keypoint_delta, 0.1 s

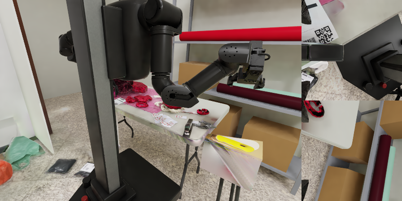R 471 221 752, 35 59 73, 90 0 -43, 92. L -327 429 1140, 14 90 -40, -94 0 -33, 92. Camera 468, 0 36 93, 100 0 0

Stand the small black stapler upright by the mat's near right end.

L501509496496499497504499501
